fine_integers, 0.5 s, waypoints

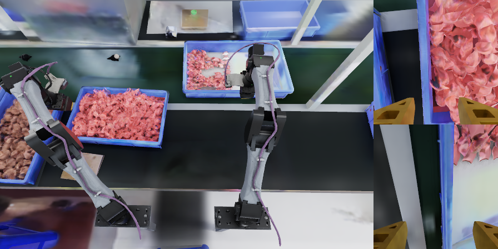R 532 -270 123, 31 1 -95, 95 -4 31, 55. L 398 498 165, 29 -4 -96, -9 -100 2, 35. Camera -84 -27 894, 48 2 -88, 2 -100 -1
53243,-26991,12275,20919,20180,3452,5488,39821,49754,16534,30766,-1273,4539,3524

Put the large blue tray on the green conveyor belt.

49502,-26560,11754,21380,21378,2024,5594,39872,49716,16583,30805,-1286,4637,3628
